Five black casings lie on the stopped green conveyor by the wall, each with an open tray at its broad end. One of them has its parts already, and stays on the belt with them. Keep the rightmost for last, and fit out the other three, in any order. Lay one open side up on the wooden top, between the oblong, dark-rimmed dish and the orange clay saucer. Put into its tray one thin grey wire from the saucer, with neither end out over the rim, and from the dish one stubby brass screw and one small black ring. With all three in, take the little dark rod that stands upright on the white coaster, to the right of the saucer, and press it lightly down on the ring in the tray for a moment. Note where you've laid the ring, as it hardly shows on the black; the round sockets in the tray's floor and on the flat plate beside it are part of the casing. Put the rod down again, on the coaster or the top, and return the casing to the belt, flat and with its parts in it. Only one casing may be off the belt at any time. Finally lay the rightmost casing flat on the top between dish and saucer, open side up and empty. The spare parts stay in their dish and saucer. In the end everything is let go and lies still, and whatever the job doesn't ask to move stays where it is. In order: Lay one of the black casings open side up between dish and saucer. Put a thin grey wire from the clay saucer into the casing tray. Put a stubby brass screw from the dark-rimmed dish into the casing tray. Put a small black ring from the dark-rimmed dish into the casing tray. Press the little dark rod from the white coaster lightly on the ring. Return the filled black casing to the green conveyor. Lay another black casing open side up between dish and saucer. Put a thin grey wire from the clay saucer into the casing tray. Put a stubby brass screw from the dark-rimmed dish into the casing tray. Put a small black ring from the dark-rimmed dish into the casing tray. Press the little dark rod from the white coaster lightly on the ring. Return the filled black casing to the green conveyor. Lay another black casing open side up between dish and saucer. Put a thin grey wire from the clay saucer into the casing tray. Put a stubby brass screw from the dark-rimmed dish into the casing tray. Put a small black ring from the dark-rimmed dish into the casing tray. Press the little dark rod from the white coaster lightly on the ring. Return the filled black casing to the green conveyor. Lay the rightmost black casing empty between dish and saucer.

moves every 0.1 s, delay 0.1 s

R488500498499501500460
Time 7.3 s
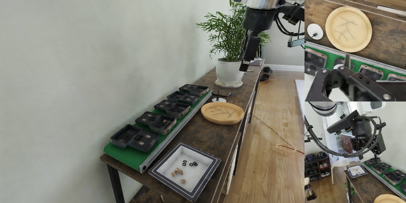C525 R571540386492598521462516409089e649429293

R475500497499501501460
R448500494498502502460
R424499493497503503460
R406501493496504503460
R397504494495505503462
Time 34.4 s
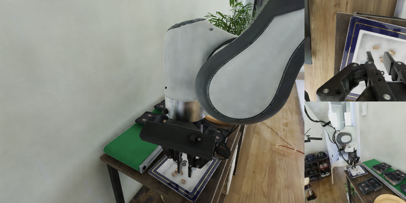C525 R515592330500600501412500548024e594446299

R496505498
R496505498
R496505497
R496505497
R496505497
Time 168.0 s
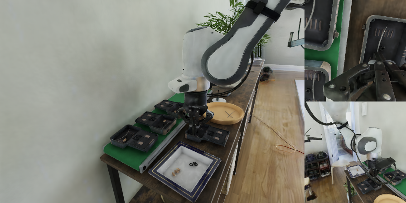C525 R533596379501600500589499454001e606452333

hold
R501500500500500500514
R501500500500500500512
R501488499500500500510
R501476499
R499471496
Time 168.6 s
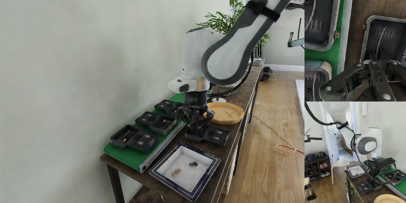C525 R532596380500600500589500454013e606452333

R499468492
R492475470498504499500
R484483451497507499500
R474489426497510498500
R468492411497512498500
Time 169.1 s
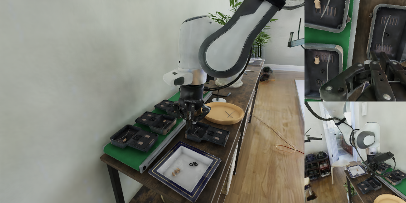C525 R526589375498600502587503451012e606449329

R466493404497514498500
R466492405498515498500
R473492419498514498500
R479493433498512497500
R489500458499509497500
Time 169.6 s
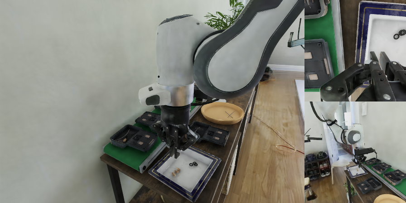C525 R509589341498600501578502438012e599449319

R496507478499506497500
R501508493499504497500
R503507501499502497500
R502503503
R502500503
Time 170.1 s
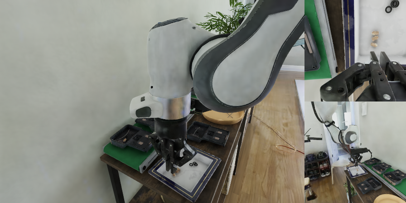C525 R507591332499600500575501433012e596450316

R502499501
R502498501
R503499501
R502499500
hold
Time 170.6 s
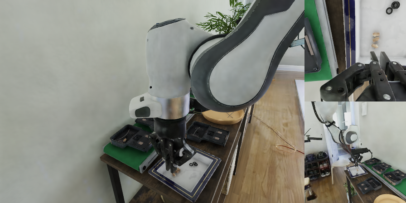C525 R507591333500600500574500433012e596450316

hold
hold
hold
R500505500500509501512
R500510501500518501512
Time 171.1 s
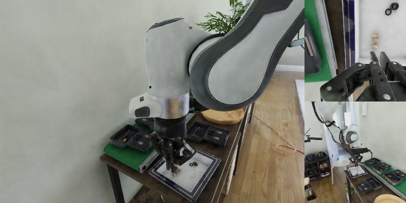C525 R507591333501600500574499432013e596450316

R500512501500516501510
R499513502500510501500
R496510501500505502500
R494507500500503502500
R494505500501501503500
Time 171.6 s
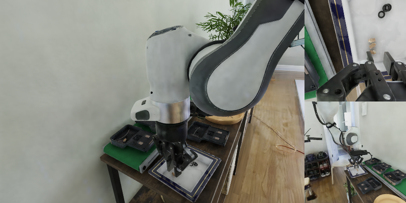C525 R509594333503600499563498423025e594452317

R494504500
R495503500
R495503500
R496503501
R496503501
R496505501
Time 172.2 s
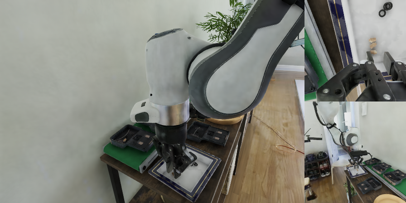C525 R508595333502600499563498422025e594452317

R497507500
R499507499
R500507499
R500505500
R500503501
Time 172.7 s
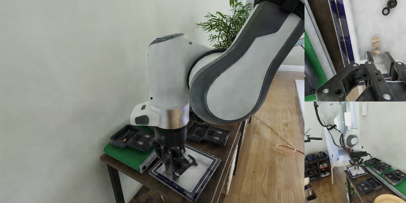C525 R507597333501600500563499422025e592453317

R499502501
hold
hold
hold
hold
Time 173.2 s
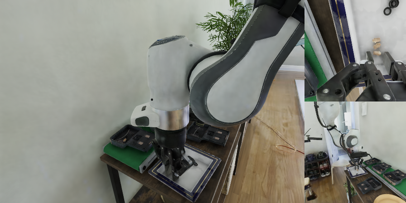C525 R507598333500600500563500422025e592454317

hold
hold
R501500500500500500476
R501500500499500500476
R501500500499500500478
R501499500499500500488
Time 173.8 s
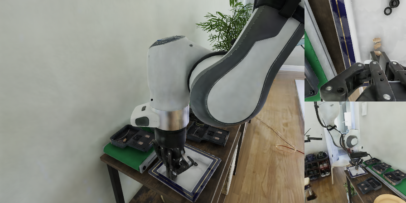C525 R507598333500600500563500422012e592454317

R501488500499500500489
R501476500499500500489
R501465500499501500489
R503457499
R512465507499509498490
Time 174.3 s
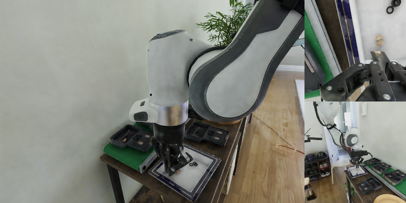C525 R505594334498600501562502422011e593452317

R521475516498517498490
R534486535498533498490
R545493551498545497490
R551494563498554498490
R553493567498559499490
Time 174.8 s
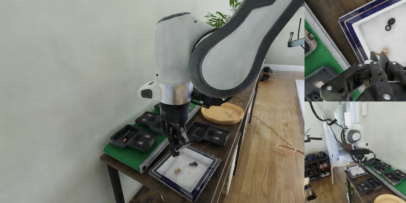C525 R512588347499600501532502405011e598448317

R551492565498560500490
R548492562498560500490
R539493549498551501490
R531493538498542501490
R518494519498527501490
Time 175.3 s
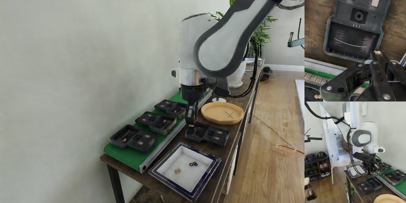C525 R530588375501600501461501408011e603447321

R509494506498517501490
R502503497498509501490
R500513494498505501490
R500519494
R500524495
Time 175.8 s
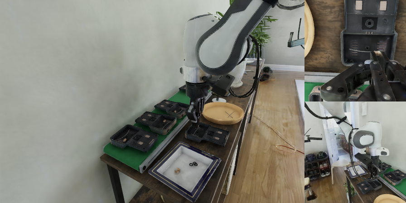C525 R534589379500600501444501417011e603448323

R500521495
R500515495
R499509495
R498505496
R498502496
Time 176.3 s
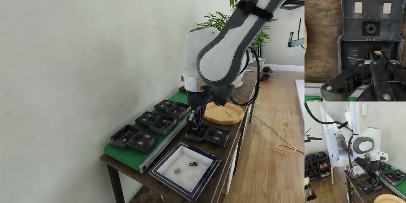C525 R535596379501600501444501417011e600451325

R498501496
R498500496
R498500496
R498500496
R498500496
R498500497
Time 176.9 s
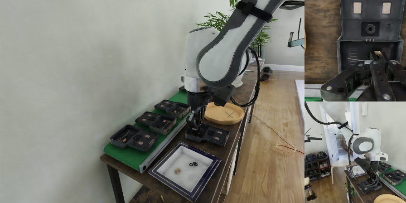C525 R535596378500600500443501418011e600451325

R499500497
hold
hold
hold
hold
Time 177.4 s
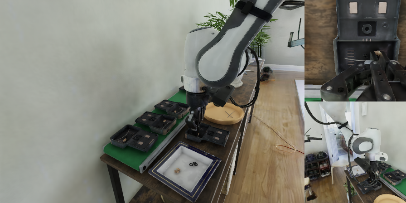C525 R534596378500600500443500418011e600451325

hold
R501500500500499500514
R501500500500499500509
R501489500500499500509
R501478500
R501471499
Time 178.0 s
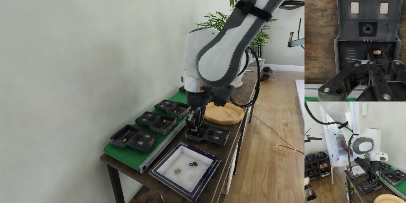C525 R534596378499600500443499418020e601451325

R501467498
R499473486500491499500
R496481474500483498500
R490489452500468498500
R486493437500456498500
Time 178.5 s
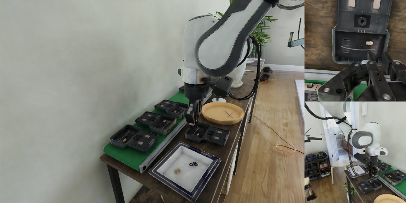C525 R531589375498600500453499412020e603447322

R482494427501447498500
R480493424502443498500
R484493436503450499500
R488494448503457500500
R495501470503471500500
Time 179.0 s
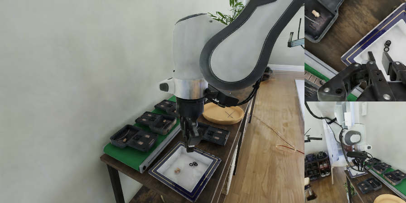C525 R521589347500600497515498401020e602446317

R500507487503482500500
R502507498503491500500
R501505503502495500500
R500503503502498501500
R499501504
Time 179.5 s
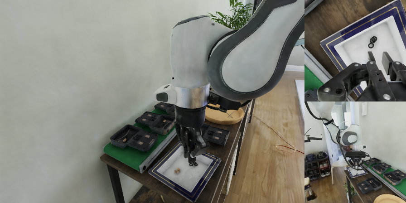C525 R520591341501600498534498406020e602446315

R499501504
R500501504
R500501504
R501501503
R501501502
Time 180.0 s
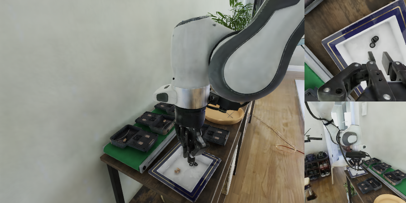C525 R520591341500600499535499406020e602446316

R500500501
hold
hold
hold
hold
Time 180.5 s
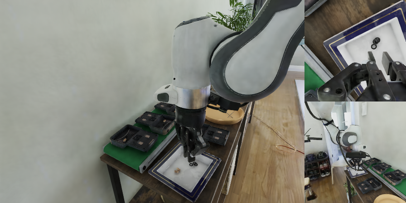C525 R520591342500600499535500406020e602446316

hold
hold
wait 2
R500506501500500500506
R500512501500499500506
R501516501500500500505
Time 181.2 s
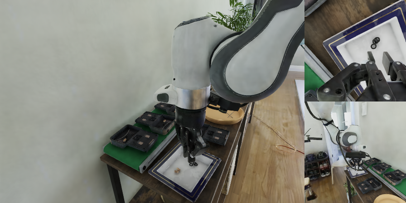C525 R520591342500600500535500406021e601446315

R501518500
R500517500
R499514500
R498511500
R498508500
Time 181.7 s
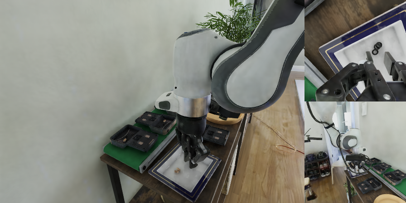C525 R521596342500600500535500406026e599448317

R497506501
R497505501
R497504501
R497503501
R497503501
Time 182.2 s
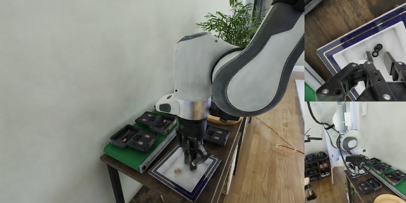C525 R521598342500600500535500406026e598449317

R497503501
R497502501
R497502501
R498501501
hold
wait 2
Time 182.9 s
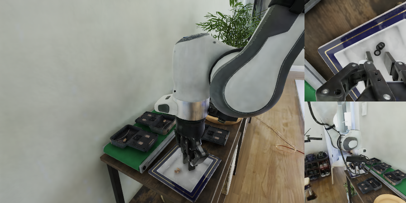C525 R520598342499600500535500406026e597449318

hold
R501501499500499499474
R501501499500499499474
R501501499500500499477
R502501498500500499486
R502488498499500499491
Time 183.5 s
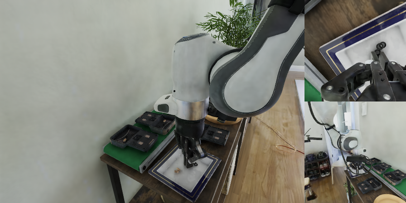C525 R520598342499600500535500406009e597449318

R502475498499500499491
R503464499499500499491
R503455499
R510461513499506500491
R517471527499512500491
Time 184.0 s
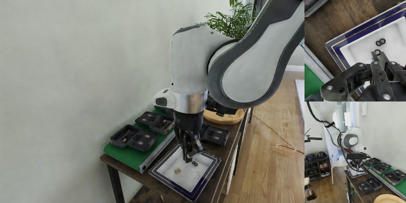C525 R519593344500600501534501406009e600447317

R529482552498521500491
R538489570498528500491
R542491581498532500491
R540491583498533500491
R531491568498529500491
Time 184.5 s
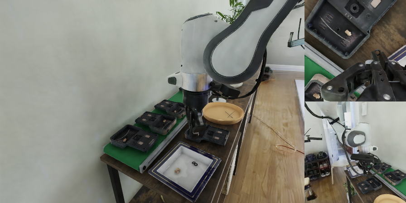C525 R530589367500600502506501400009e605446320

R521493554498524500491
R509495529498516500491
R502497512497509501491
R498506501497505501491
R498515498497503501491
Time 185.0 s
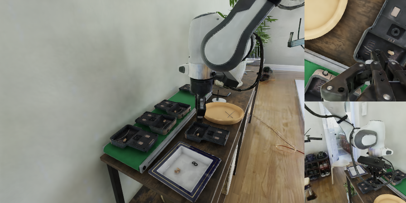C525 R539588385501600502482502402009e606447325

R498520498498502501491
R496522499
R496517500
R496510501
R495504501
